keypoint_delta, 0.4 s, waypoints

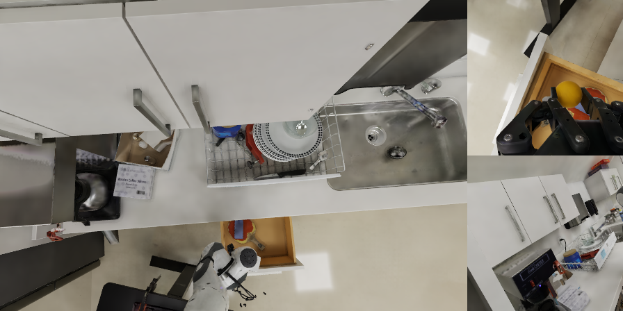R 3 1299 -302, -17 96 -24, -44 14 88, 40. Camera 1167, 1 99 16, 100 -1 0

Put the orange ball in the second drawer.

R497666499498504510503500502
